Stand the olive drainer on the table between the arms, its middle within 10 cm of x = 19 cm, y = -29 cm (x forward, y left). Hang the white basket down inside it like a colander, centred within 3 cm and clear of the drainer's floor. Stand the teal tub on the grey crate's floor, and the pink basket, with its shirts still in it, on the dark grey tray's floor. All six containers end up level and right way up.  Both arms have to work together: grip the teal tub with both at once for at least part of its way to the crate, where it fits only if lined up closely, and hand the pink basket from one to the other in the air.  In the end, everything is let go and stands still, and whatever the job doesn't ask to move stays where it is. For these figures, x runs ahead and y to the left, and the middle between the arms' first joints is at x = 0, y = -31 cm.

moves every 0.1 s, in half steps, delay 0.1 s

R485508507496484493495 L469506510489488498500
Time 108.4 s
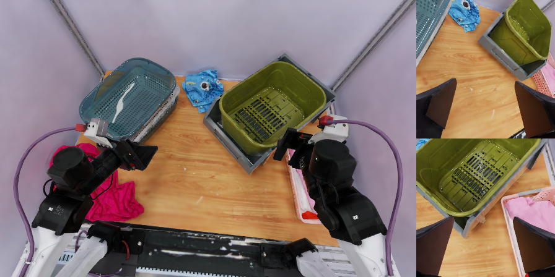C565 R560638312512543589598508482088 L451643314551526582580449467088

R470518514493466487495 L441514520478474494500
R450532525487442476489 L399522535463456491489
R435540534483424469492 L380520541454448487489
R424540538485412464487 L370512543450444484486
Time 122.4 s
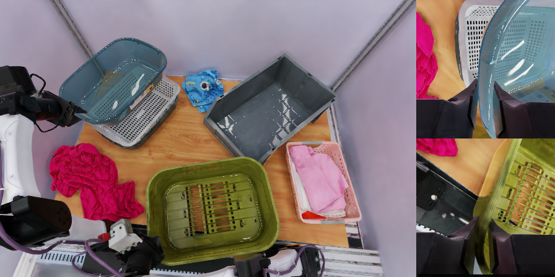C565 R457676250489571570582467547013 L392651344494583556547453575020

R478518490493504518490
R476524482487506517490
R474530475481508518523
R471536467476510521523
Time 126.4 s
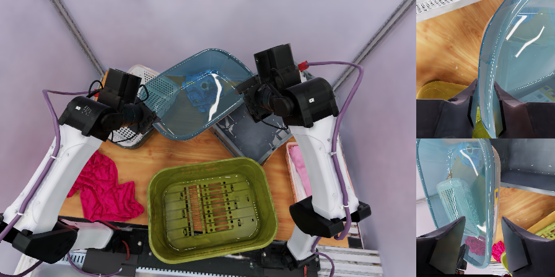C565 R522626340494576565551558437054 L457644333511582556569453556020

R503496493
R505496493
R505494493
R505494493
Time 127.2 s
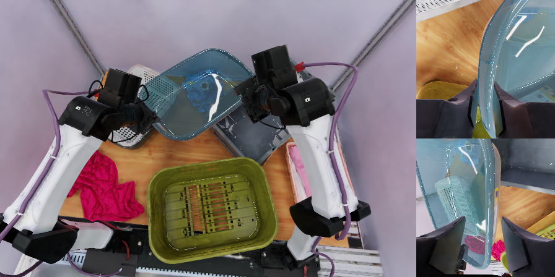C565 R522627340493576564551558437054 L457644333511582556569453556020

R505494497
R504498499
R504498499
R504498499
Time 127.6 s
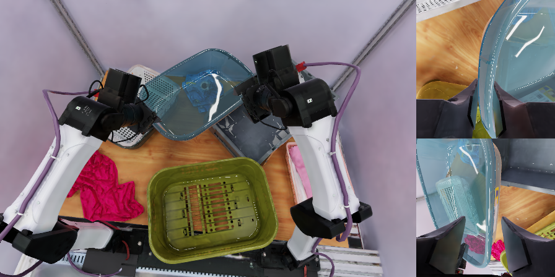C565 R522626340493576565551558437054 L457644333511582556569453556020

R504498499
hold
hold
hold
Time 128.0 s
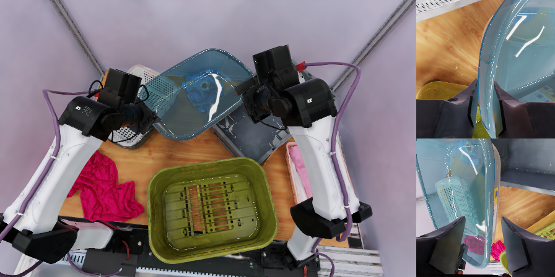C565 R522626340494576565552558437054 L457644333511582556569453556020

hold
hold
hold
hold
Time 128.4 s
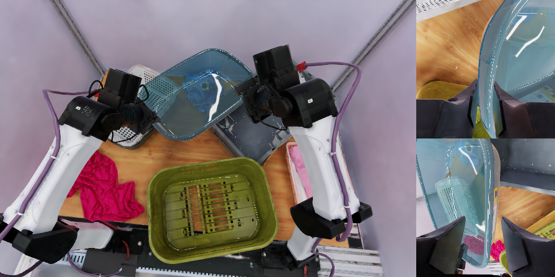C565 R522626340494576565552558437054 L457644333511582556569453556020

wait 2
R494520509493500497500
R487540517489500496500
R479570527482500493500
R471610539471500490500
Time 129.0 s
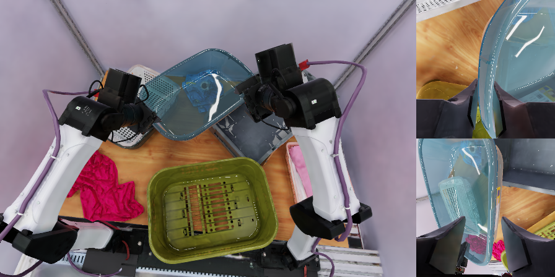C565 R522624340493575566551559438054 L457644333511582556569453556020

R467622539469500488491
R467614537473500489491
R474586524480502492490
R483560516487502495500
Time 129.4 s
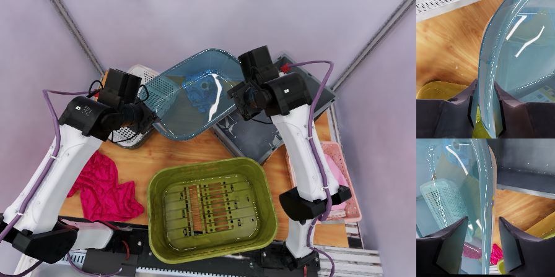C565 R518638345497582557555549432045 L457644333511582556569453556020

R488542513491504496500
R492536512491504498500
R494534509491504498500
R493536507491504498500
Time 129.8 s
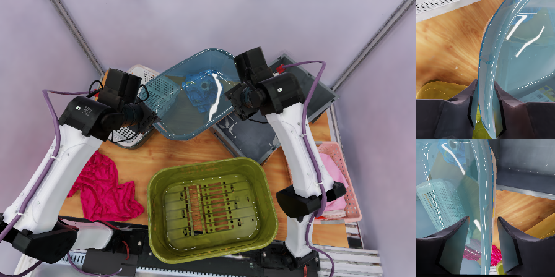C565 R517640346498583556556548432042 L457643333511582556569453555020

R493536507491504498460
R493536507491504498460
R493534507492502500472
R491530508494502501484
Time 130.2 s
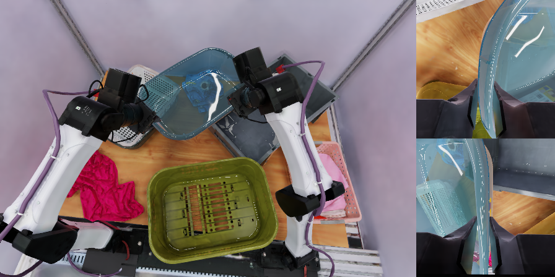C565 R518641346499583556556547432018 L456643333510582556568453556020

R493524506494502501483
R495520503494502501483 L504498497
R520508500 L528496496
R546500497 L554496493501504494490
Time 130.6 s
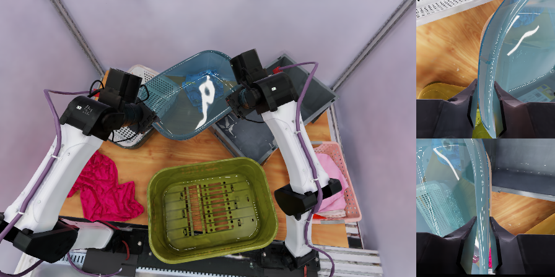C565 R517644346500585553556544430018 L456644334508582557569454556020

R584492493502502500490 L593496493501504494490
R612468489509500502490 L623492493502504489490
R630454488513498503490 L640496494502502489490
R627450492515496505490 L636504495500498490490
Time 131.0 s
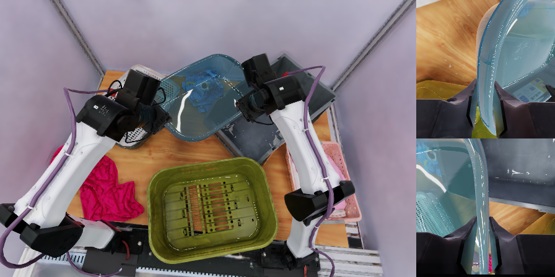C565 R529649345505588548555538426017 L468643333511581557571453553021

R616454501518494507490 L626508497499496494490
R609458504518492509490 L620510498499494496490
R607466507520490508490 L618518498500494498490
R607472507520490508490 L616526499500492498490
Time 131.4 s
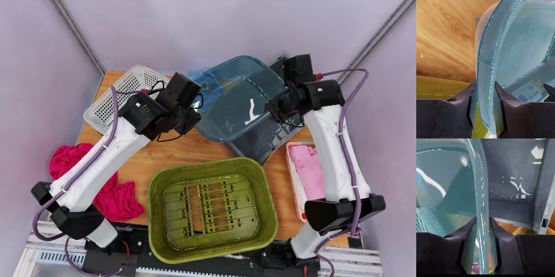C565 R551650344507588547554536424017 L490644334515580558570450551021

R600482510520490508490 L610538500498492500490
R595490513520490508490 L603546504498492500490
R568508515522488510490 L576564503498492502490
R546522513522488510490 L553578501498492502490
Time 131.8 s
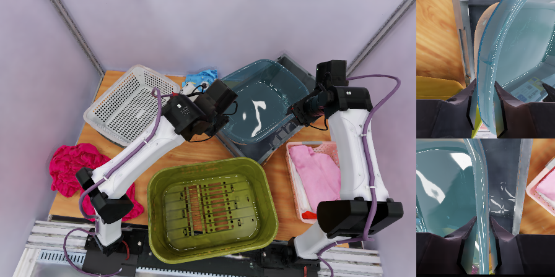C565 R570655344508588546554536423017 L509650334517580557570449550021

R517512513524490509490 L526570499500492502490
R506492519527490505490 L511560504502490502490
R498464521529492502532 L504538507504490501490
R495442517529492502532 L495518507506492501490
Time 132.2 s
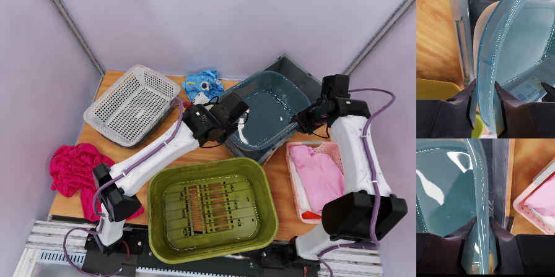C565 R575667343505590544553535423018 L515660334516582555571451551022

R498416509527492503529 L493506506506492501490
R509412486518494500500 L487506507505492503490
R519388472516494499500 L480504504503492505490
R523358461516492499500 L478504504503492505490
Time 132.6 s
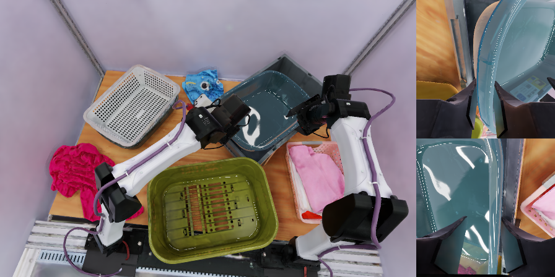C565 R574665345502587549552541425048 L517661334518581556569449551022

R528356458516492497500 L478504502503492505490
R523368454516492497500 L478502502504494507490
R510410457510490498500 L482492502503496505490
R500440461506490499500 L486482503
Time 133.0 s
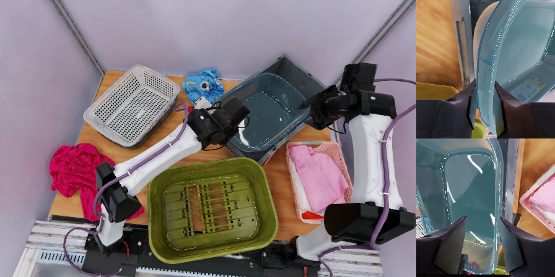C565 R578650344503585553551544426048 L515664334515581556569451553022

R498452470508490498500 L490482500
R500452478509490496500 L492486500
R500450482511490496500 L496492499
R501450484513490495500
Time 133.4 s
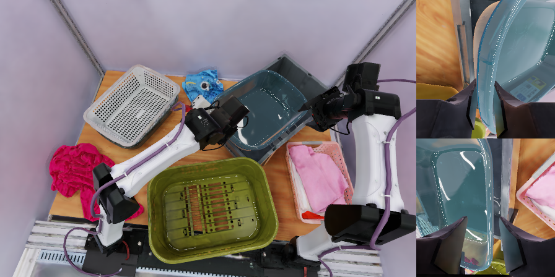C565 R578650341502586550551542426048 L514662334514580558569450553021

R501452485514492497500
R502460489512496498500 L504498501
R501476496508498498500 L505498503
R500496502 L507498503
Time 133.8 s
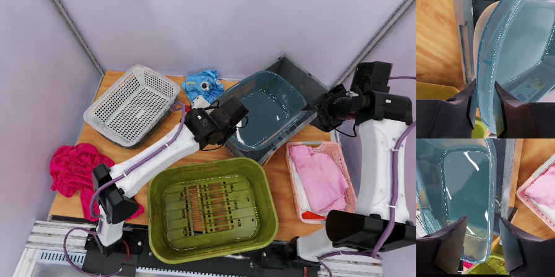C565 R578643339501583556554546430048 L513662334513581558569451553021

R499512504 L507500503
R499516506 L504504501
R499516506 L502506502
R501514506 L502508502
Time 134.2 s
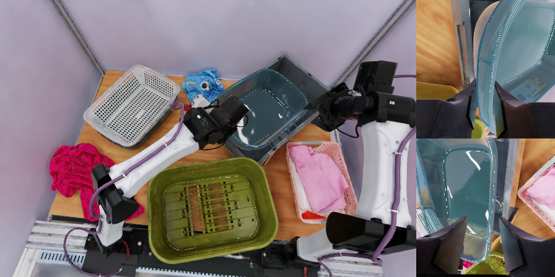C565 R578642339501582557555547431048 L514660334514580558569450552021

R501514504 L504508499
R501514504 L504508499
R501514504 L504508499
R501512504 L502508502
R501510504 L502508502
R500508502 L502508502
L502506500
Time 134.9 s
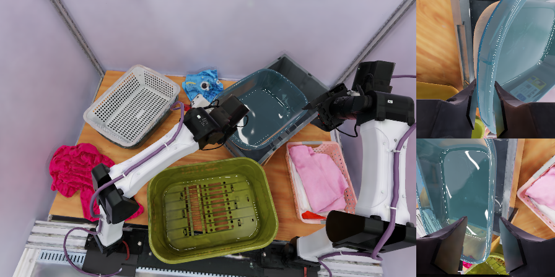C565 R578643339501583556555546430048 L514660334514580558569450552021

L504506499
L502506500
R500496500 L502508502
R500496500 L502506502
L502506500
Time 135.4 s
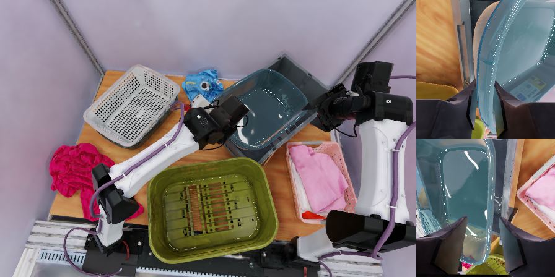C565 R578644339501583555555546430048 L514661334514580558569450553021

L502504500
hold
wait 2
L506500501501502494490
L510502500500504490490
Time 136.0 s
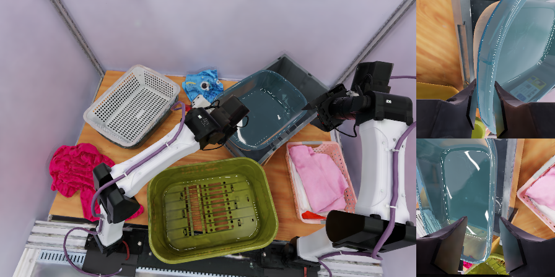C565 R578644340501583556555546430048 L514661334514580558569450553021

L522516506501506485490
L527528511501506484490
L530534518501506484490
L534534528505504485490
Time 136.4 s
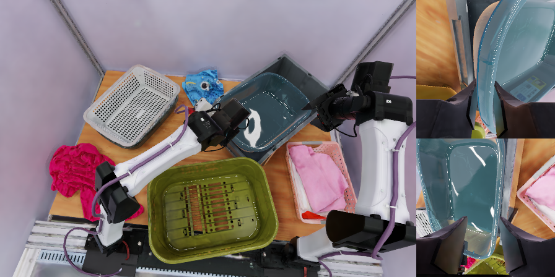C565 R578644340501583556555546430048 L518666334518581556568448552021

L534540536506502489490
L536556538505500493490
L532572536
L528578535
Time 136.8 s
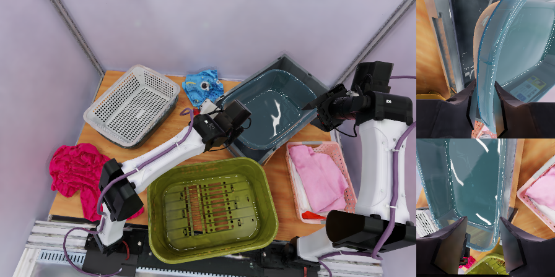C565 R578644340501583556555546430048 L524670338524577558565442550021

L520564529
L517542525
L512514520
L508494517505502495490
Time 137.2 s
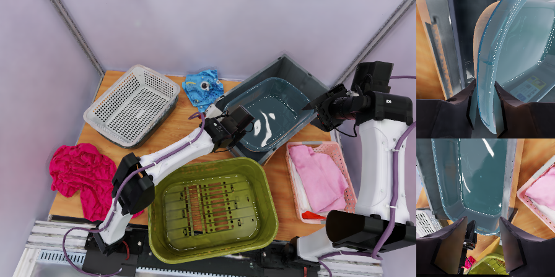C565 R578644340501583555555546430048 L527683341522580557566445552021

L505484515505502495490
L503484514505502495490
L500486512
L500486510
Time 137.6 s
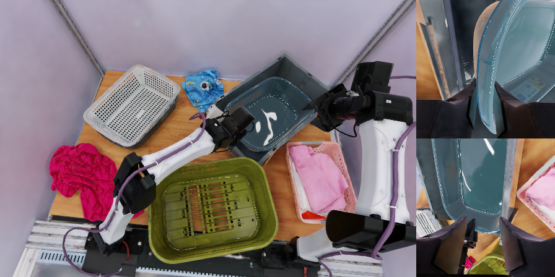C565 R578644340501583555555546430048 L527683341523579557565444551021

L498488509
L497490507
L497490505
L496492503
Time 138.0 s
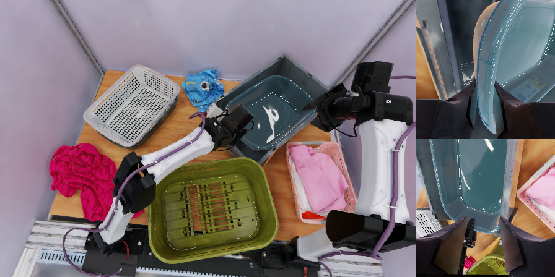C565 R578644340501583555555546430048 L528682343524578558565443550021

L498492500
L500492498
L500492498
L500494498
L500494498
L500494498
L500494498
L500494498
L500494498
L500494498
R521514481498488492500 L502506502
R542530465499478484500 L507518505501498496490
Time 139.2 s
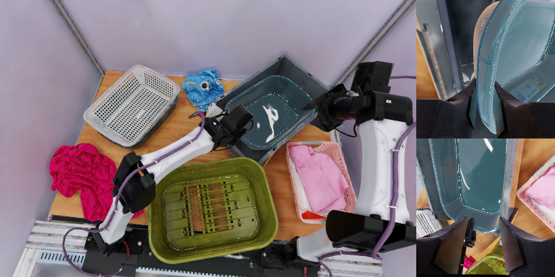C565 R579644339501583556555546430048 L527682343524578558565443550021

R571554439496462472500 L510536508503498493490
R588570423497450466500 L512552510502498491490
R592576422500438461500 L509562506501498494490
R591578428502430459500 L510558508501498494490
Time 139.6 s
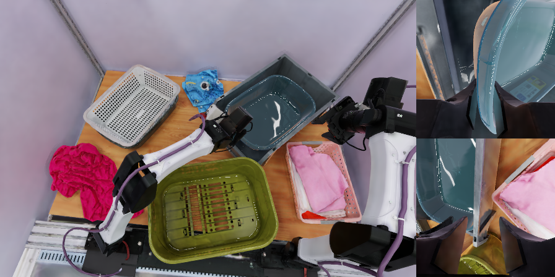C565 R590651329504585553566537435048 L528686344525577559564441549021

R589578435501426457500 L510546510501498494490
R587576437501424457500 L508544509
R587578437501424457500 L501552504498498500490
R587576437501426457500 L494562499495498505490
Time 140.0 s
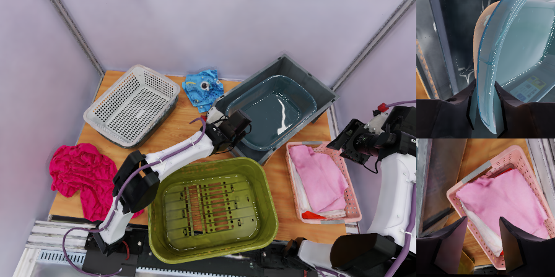C565 R605662315506585552586522454048 L530688344528574561562438548021

R585574438504426458495 L486570493492500510514
R584574440504426458495 L483572489490500512514
R566562454503434465495 L476550484490500510513
R551550469504442471500 L464536475488500513500
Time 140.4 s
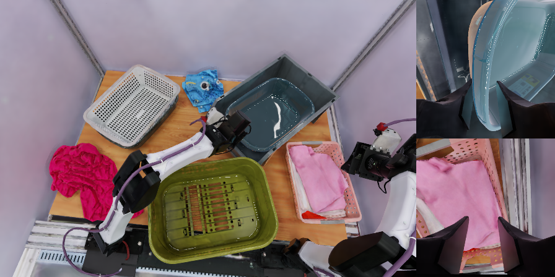C565 R620673303508585552597504478044 L530689345529573562561436547034

R523530491504456481500 L447508460487500515500
R505522505506468491500 L432478449487500517500
R492518510504478499500 L419444441487500517500
R487518507503484504500 L413420436489500515500
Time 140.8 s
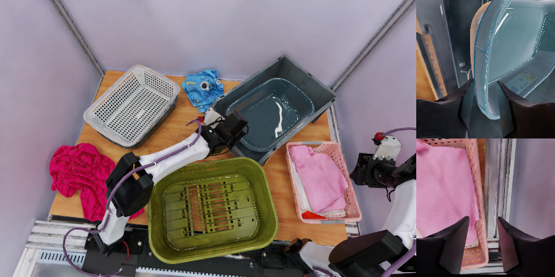C565 R626676299509584553600493494042 L527683342530573562560435547035

R485520507503488505500 L382442440487496517500
R485520505503490505500 L352484446482494524500
R487520505501492506500 L321542461478488531500
R490512502501494506500 L307572476476486533500
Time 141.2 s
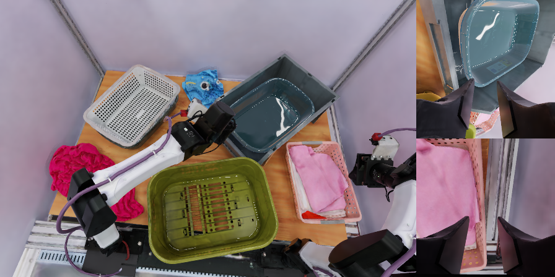C565 R625677300507583555600493498042 L514660337533567566554429545035

R496504503 L308586480476488533500
R498504502 L314580481478490531500
R498506500 L320572480479492529500
R500506500 L324568479479492527500
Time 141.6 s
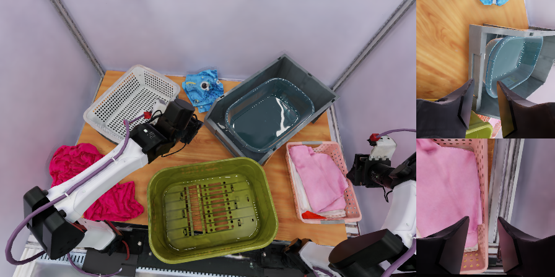C565 R624677300504583556600494501042 L485660338521570568552433552035

R502506498 L326570478479494525505
R502506498 L330574478476494523505
L334578477474496524505
L338578476474496522500
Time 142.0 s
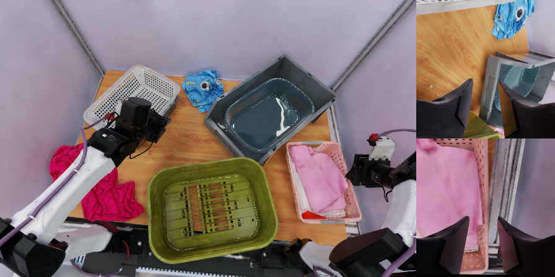C565 R624678300504583556600495501042 L457659340511569571548434557039

L342580475473498520500
L344582475473498518500
L348582476473500516500
L353580479472502514500
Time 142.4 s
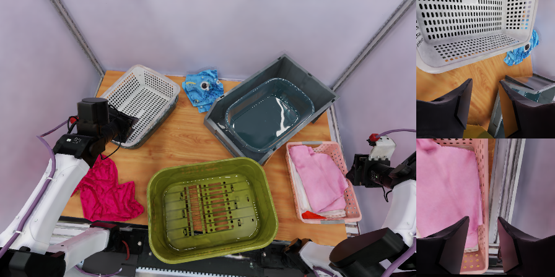C565 R624678300504583556600495501042 L429661340498570572545437563040

L355578481474502511500
L356578485475502509500
L387580488475504505500
L417578492474508503500
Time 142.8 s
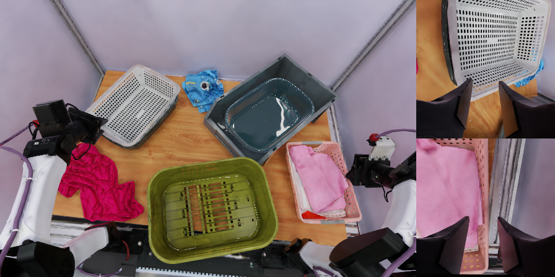C565 R624678300504583556600495501042 L402662340487570570543440568040

L466566495477512499500
L493552495481514498500
L505542497483512495500
L507542496483510495500
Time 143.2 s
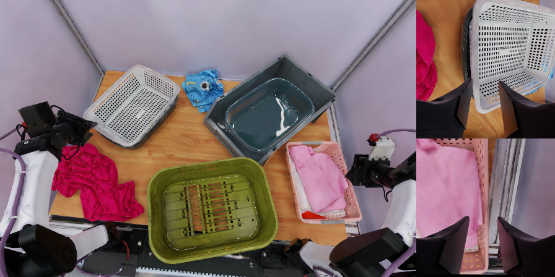C565 R624678300504583556600495501042 L394666339485572568545444570040

L507542496483508495500
L507544494482508493500
L507542494482506493500
L506534491487504495500
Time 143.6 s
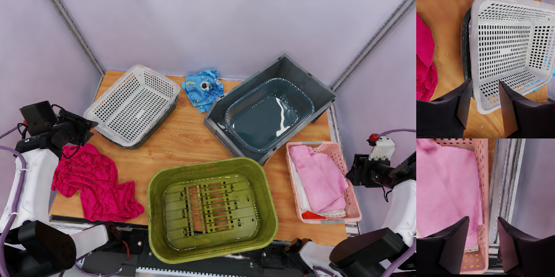C565 R624678300504583556600495501042 L395668340487573567547445569040

L504518489491502496500
L502506491
L501504494
hold
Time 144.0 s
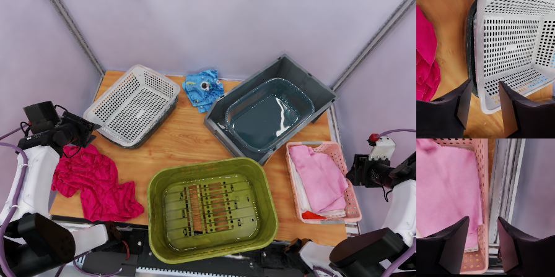C565 R624678300504583556600495501042 L395671339490577563547447571040

hold
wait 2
L504516507
L509532513500500502500
L513556522
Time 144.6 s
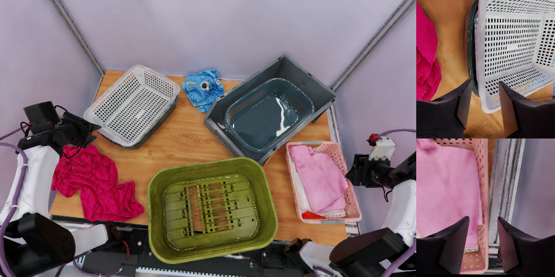C565 R624678300504583556600495501042 L395672339490577563547448571040

L521580531496500503500
R500522502498500502500 L523592532496498503491
R503546504499500506500 L521586532496496503491
R503576505500500508500 L512562528501494504483
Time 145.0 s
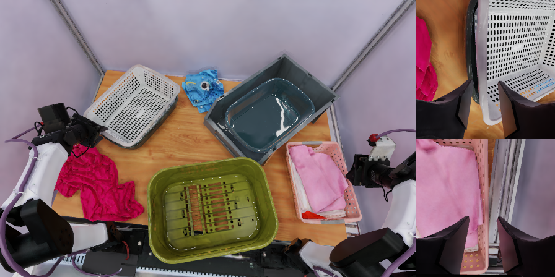C565 R624679300503583555600496501042 L398681342492579561548449571035

R506596509502500510500 L507544525505494505489
R507586515506498507493 L506536521505494505492
R510570520510498500494 L509538514503494504500
R511544524512498498494 L509538513
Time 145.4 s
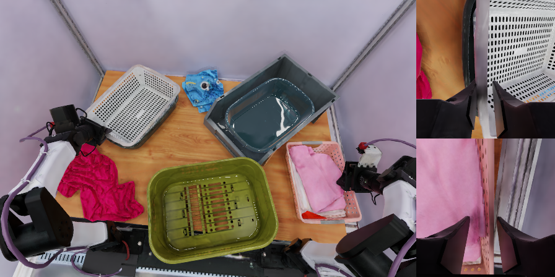C565 R623693298498586552600502500039 L399686345491578562548449571021

R510542520509498494500 L508534509
R507534513 L507528505
R504532509 L504524501
R503530505 L506522499
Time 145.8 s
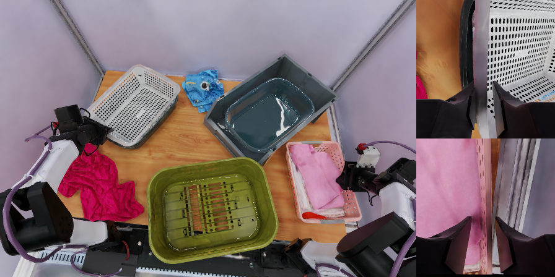C565 R624695300499583556600501500035 L400688347491578562548449571021

R503530504 L506522499
R502530502498498500465 L505522497498498502479
R502530500496498501465 L505522497498498502479
R504530497496498499477 L508518498500498500487
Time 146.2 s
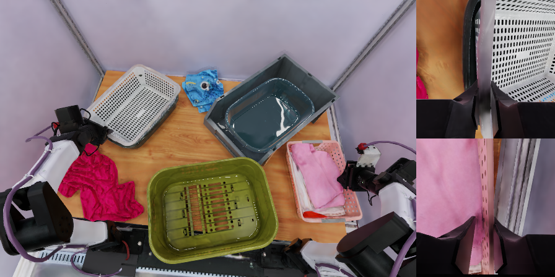C565 R624695302499581558600501500019 L399689347489578562548449572013

R501532494492498500488 L507514496498498500488
R501532494492498500488 L505514493496500499488
R501532494492498500487 L504514491
R498498492498498500490 L505480493501502494490
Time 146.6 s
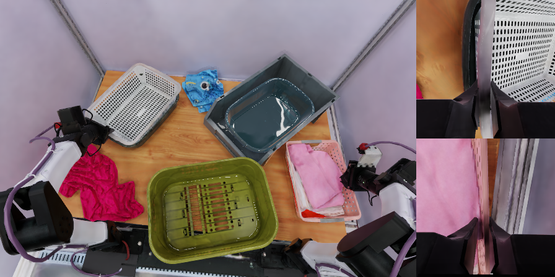C565 R625695302499581559600502500014 L400689348488576564547448571013

R496466493504498501490 L505448495508502490490
R492428481504502501490 L506394491510502490490
R490394469506504501490 L510340488510504490490
R491356455507512496489 L510294467514510491490
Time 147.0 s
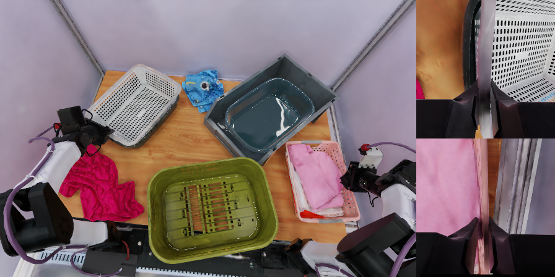C565 R623693300496581559600506498011 L401688347489578562547449572013

R494338442507520494492 L509264453519516494490
R494334450508532500500 L513270422521524494490
R481334465511538512495 L518288398517530494490
R465350491511544524495 L533318383513536493490
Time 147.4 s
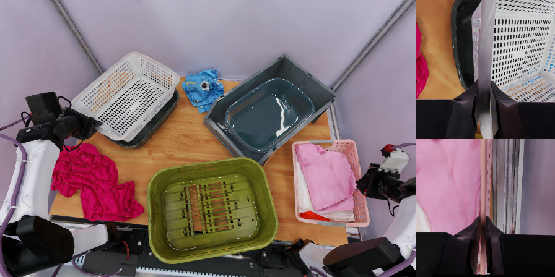C565 R624673292505580560599504486006 L400661340493576565549446568013

R454368505511548533495 L548338374509540492490
R448388515510550537495 L567358370509544492490
R447396521510552537495 L581368367511546494490
R454412524508544531495 L595386364513546493490
